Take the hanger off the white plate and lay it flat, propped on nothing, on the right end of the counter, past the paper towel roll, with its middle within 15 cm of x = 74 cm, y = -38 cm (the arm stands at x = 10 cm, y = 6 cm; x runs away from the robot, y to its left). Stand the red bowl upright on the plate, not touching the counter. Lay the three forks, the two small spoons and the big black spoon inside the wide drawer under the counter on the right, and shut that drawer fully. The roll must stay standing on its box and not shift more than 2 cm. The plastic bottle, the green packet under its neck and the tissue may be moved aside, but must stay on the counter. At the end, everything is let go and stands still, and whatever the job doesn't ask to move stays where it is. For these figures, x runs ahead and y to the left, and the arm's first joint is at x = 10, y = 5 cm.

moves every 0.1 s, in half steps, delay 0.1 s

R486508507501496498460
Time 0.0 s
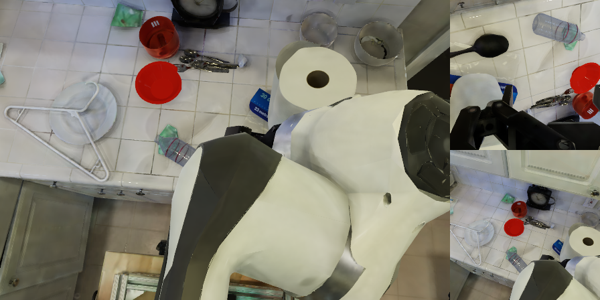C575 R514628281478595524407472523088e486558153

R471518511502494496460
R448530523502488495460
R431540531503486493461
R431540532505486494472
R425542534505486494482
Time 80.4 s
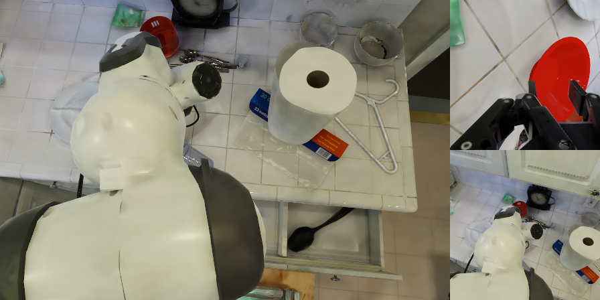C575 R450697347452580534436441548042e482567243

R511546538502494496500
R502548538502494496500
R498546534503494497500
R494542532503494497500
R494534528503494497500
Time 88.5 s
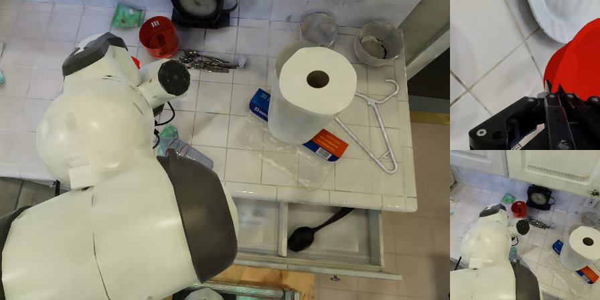C575 R432696347450580533435440546003e476568244

hold
R479498488499498502497
R460496478
R435492464500496504497
R421490456
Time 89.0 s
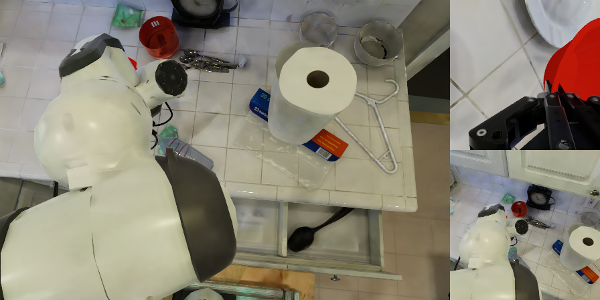C575 R429696345449580532434440545003e476567243

R423490457
R421496456504498500497
R421502456
R421506456505496498497
R425520457505494498497
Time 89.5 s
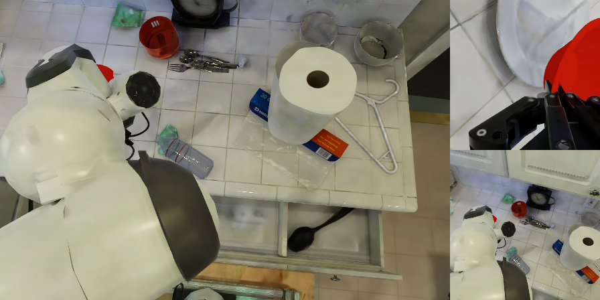C575 R411694336446579531435438544003e472567242

R433532463506494496497
R442540472506494496497
R465538486504496495497
R478544501
R486546511
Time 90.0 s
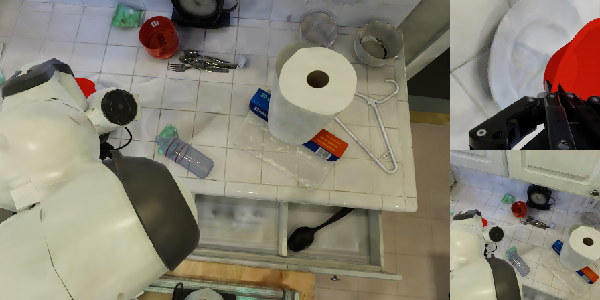C575 R402698328446579529432438540003e468568242

R488548512
R488544512
R488540512
R488536512
R490534513
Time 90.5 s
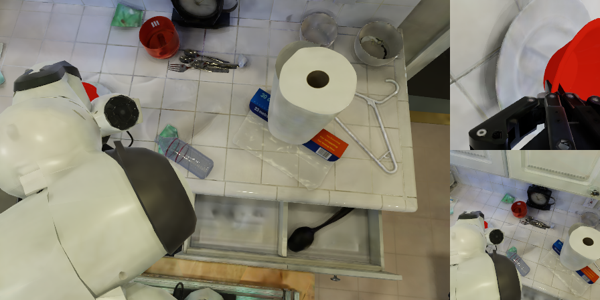C575 R401703328445578529432438540003e467571245

R490534513
R492536512
R492532512
R494526513
R494520513
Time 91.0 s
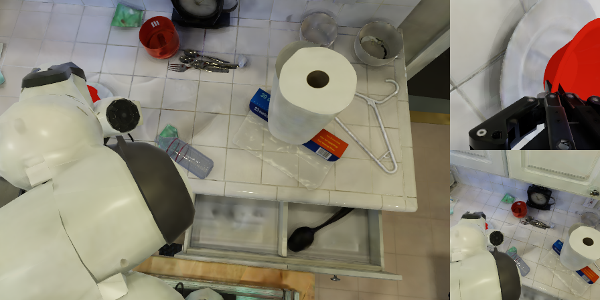C575 R400706328445578529433438540003e466573247

R494516513
R495516511
R495516511
R498516510
R499512508
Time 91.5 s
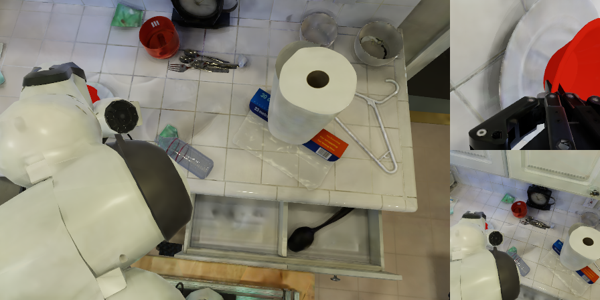C575 R400707329446578530432438539003e466574248

R501508507
R502502505
hold
R503496499
R502496496
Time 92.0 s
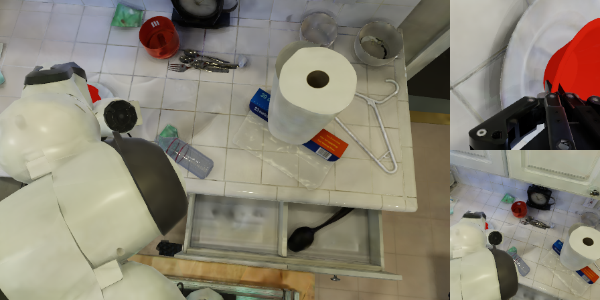C575 R400709330447579531432438539003e464575249

R500496496
R500496496
R500496496
R502496496
R502496496
R502496496
R502496496
R502496496
R502496496
R502498496
R502498496
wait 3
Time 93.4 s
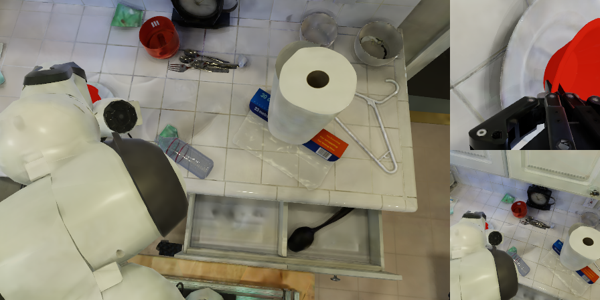C575 R400708330447579531432438539003e464575248

hold
hold
R498500499500500500529
R498500499500500500529
R498500499500500500527
R498500499500500500517
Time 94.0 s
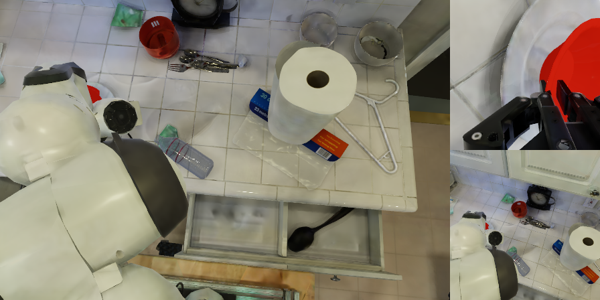C575 R400708330447579531432438539024e464575248

R498502499500500500507
hold
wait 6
R514482493
R527464488
R555444485496504500500
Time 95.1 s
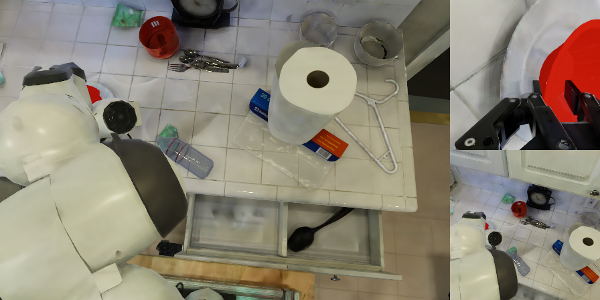C575 R400708329447579531432439539032e465573247

R580428483491510500500
R596432491484518502500
R600442492480524504500
R595456492478524505500
R596468497476526505500
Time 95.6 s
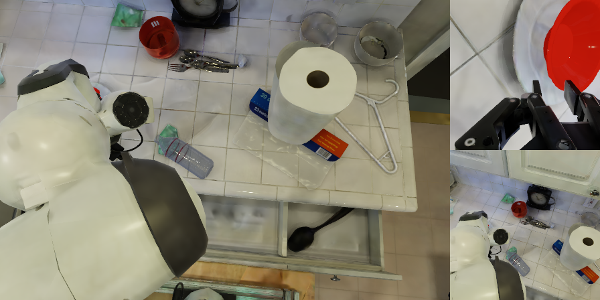C575 R414698330451581532435441549032e470566240

R595474503475528502500
R588476504475526502500
R585478510475528502500
R587480515476530500500
R582484517476528500500
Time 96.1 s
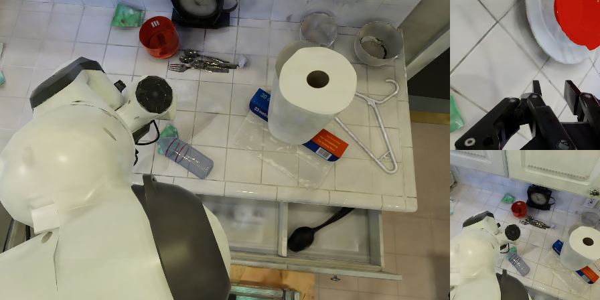C575 R431694332456585530446449567032e475562235

R582490522477528498500
R582494528475528497500
R575498529476526496500
R570502540476528494500
R567506552477528492500
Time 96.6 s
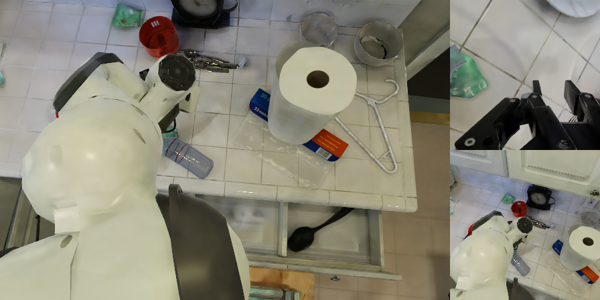C575 R449692338464590525459461582032e478561235

R562512556477526492500
R563522565476526489500
R566532573475526487500
R566538578476526485500
R563542583477526483500
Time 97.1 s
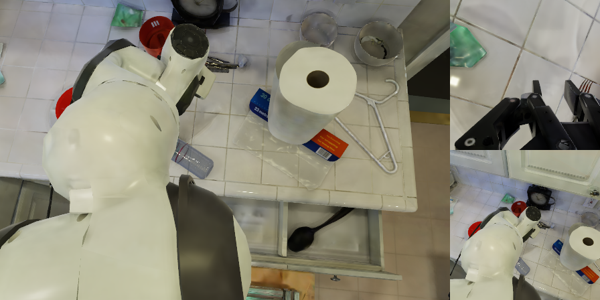C575 R462693347473594519472473592032e477565240

R564544588477526483500
R563546590478526481500
R547538571482518486500
R549536572483520484500
R555534573482522481500
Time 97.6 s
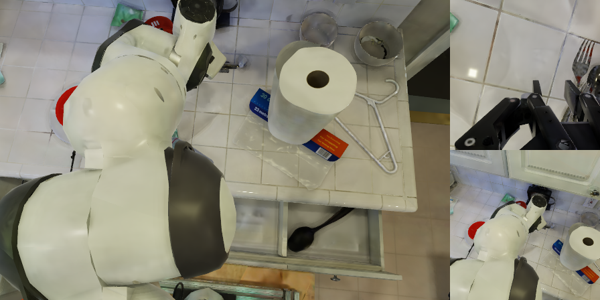C575 R471698359481597512484484597032e475574250

R564534581480526480500
R568532583481526478500
R566530578483524479500
R559528568485522480500
R551526558488518484500
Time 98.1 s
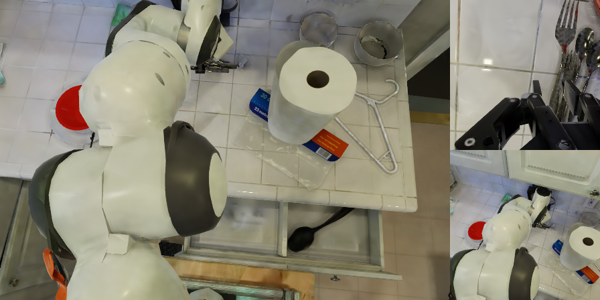C575 R481701370490599506498494600032e474585259

R540522547489514484500
R537518539491512487500
R536516532492512488500
R534514526492510488500
R533512524492510490500
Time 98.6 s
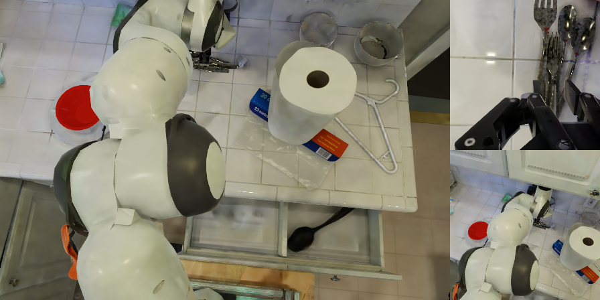C575 R485702377494600504505496600032e473593263

R532512521492510490500
R532512521492510490500
R531512518494508489500
R527512514493506490500
R522512510493504490500
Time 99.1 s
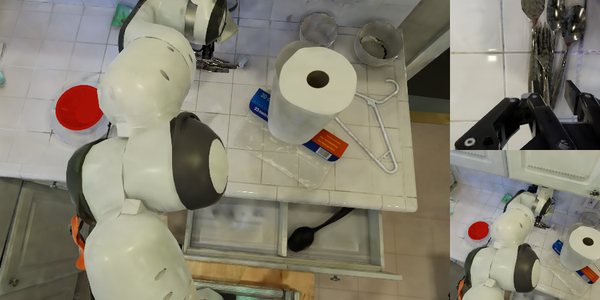C575 R488702379496600503508498600032e474597265

R519512506495504491500
R518510504495504491500
R519510502494504493500
R519510502494502493500
R516508503496502494500
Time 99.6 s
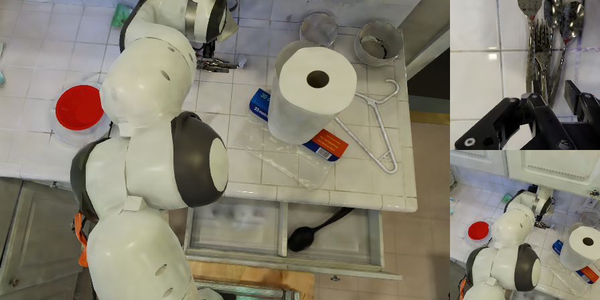C575 R489703380498600501509499600032e475598266

R510508502
R504504502
hold
hold
hold
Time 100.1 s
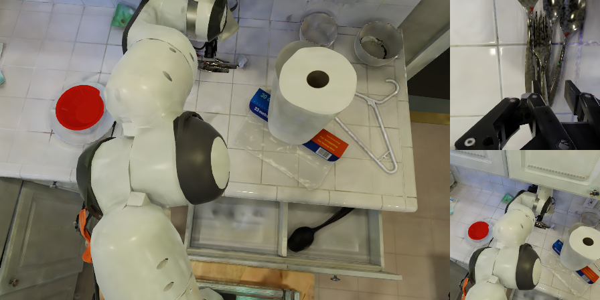C575 R490704380500600500510500599032e475600267

hold
hold
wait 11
R499518497500498500538
R501536498500498500538
R500534500500498500535
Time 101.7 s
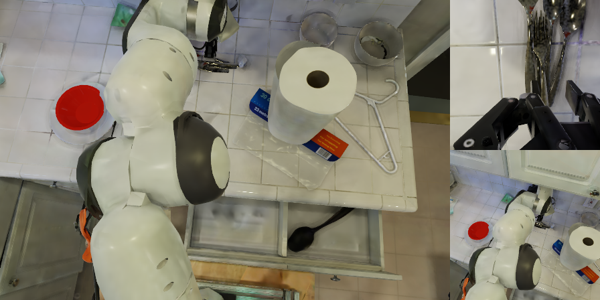C575 R490705380500600499510501599045e475601267

R498542505502496501525
R497546512504496502515
R496548514504496502505
R496546518505496502500
R495540520505496502500
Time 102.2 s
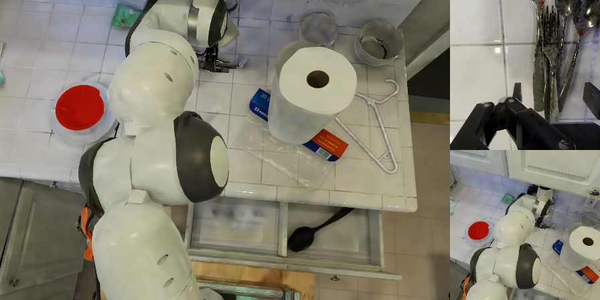C575 R491711378501600497510503599070e475603268

R495536522507496503500
R494532524507496503500
R494532524507496503500
R494532524507496503500
R494530524507496503500
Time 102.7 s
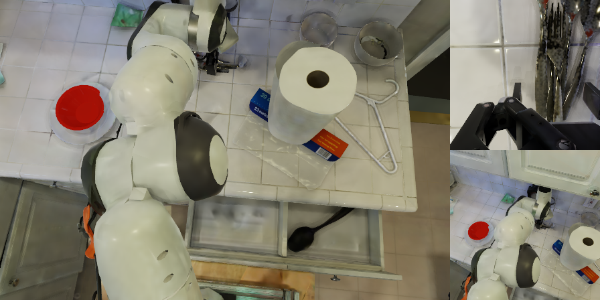C575 R491715377502600497510503599070e474605269

R494524524506496505500
R494518524506496505500
R493514525506496505500
R493514525506496505500
R493514525506496505500
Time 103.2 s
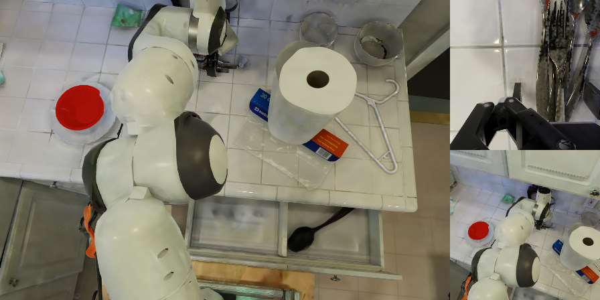C575 R491716377502600497510503599070e474606269

R495514522506498505500
R497510516
R499506508
R498500504
hold
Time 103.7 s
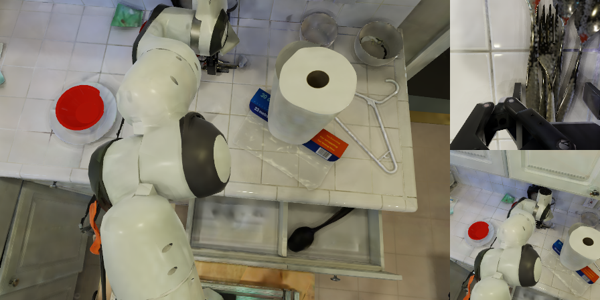C575 R491718380499600500509500600070e475608270

R498496499
hold
hold
R500500496
R500500496
R500500496
R500500496
R500500496
R500500496
R500500496
R500500496
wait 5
R498496499498500499460
R498496499498500499460
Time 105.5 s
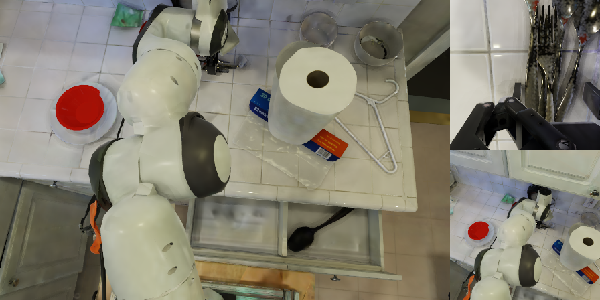C575 R490718381499600500509500600067e475608270

R498498499498500499460
R499502497498500499460
R501506498499500497460
R502508496499500497464
R503510497499500497471
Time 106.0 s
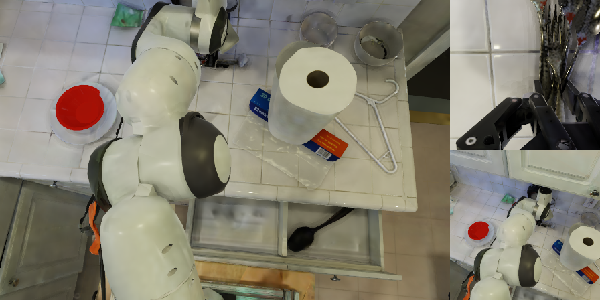C575 R490717381499600500508500600029e475607270

R503510497499500497471
R503510497499500497471
R503510497
R503510497
R503510497
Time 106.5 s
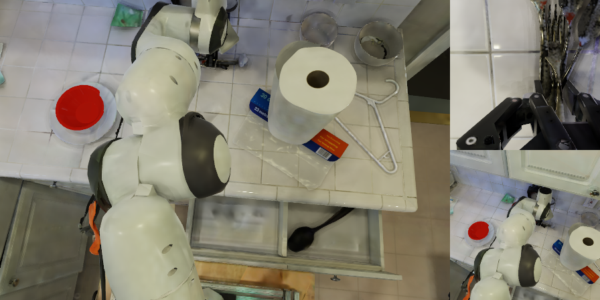C575 R490717381499600500508500600029e475607269

R503510497
R501496487
R501484478
R500464465
R500446456
R503430435503498499490
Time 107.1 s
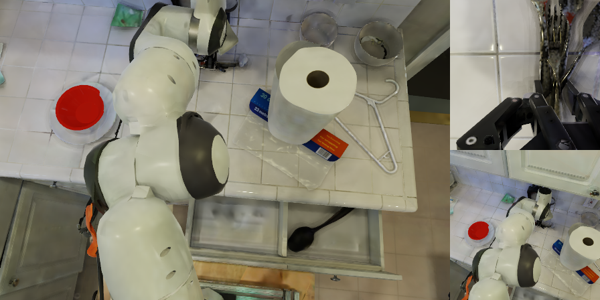C575 R489715378499600499509501600028e474603268

R505418417504494502490
R508426398503490503490
R509436388502490505490
R509448383502488505490
R507460411505490504490
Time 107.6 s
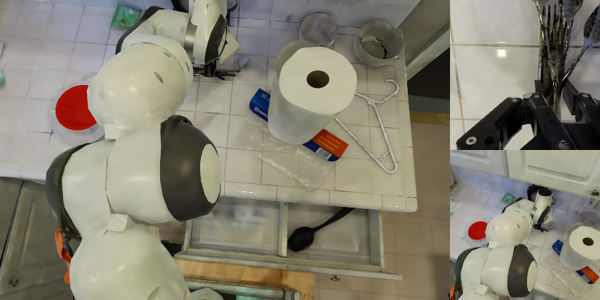C575 R489707365497600498506502600028e472589261

R507464416505490504490
R508464423505490502490
R508464429505490502490
R508464438507492503490
R508464453507494503490
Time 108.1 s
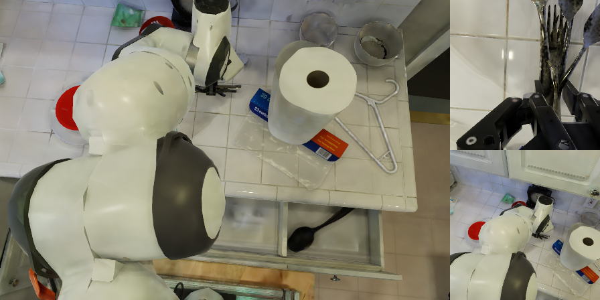C575 R489705350494600498501502600028e473577252

R508466462505494502490
R509468471506494501490
R510472478506494501490
R509474484507496499490
R510474487507496499490
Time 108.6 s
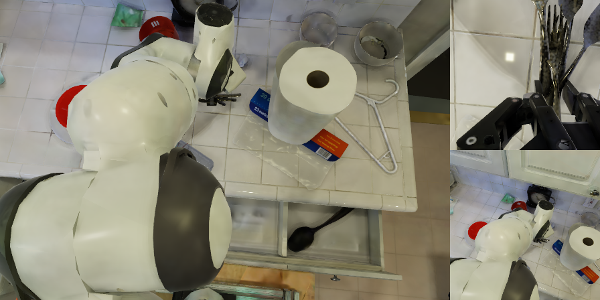C575 R489703341492600497498502600028e474571247

R509474489507496499490
R511474490506496501490
R511474494507496499490
R513474499507496499490
R511476505507496499490
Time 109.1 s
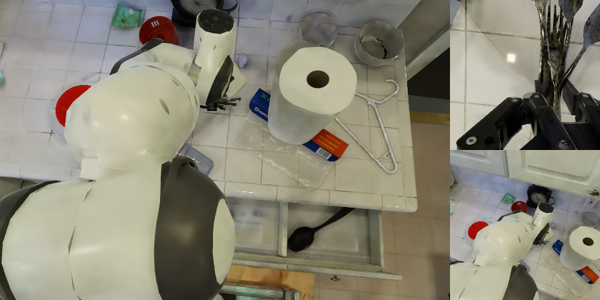C575 R489702338491600498497502600028e475569245

R511478509507498499490
R510478511507498499490
R512480512507498499490
R509482509
R506486505
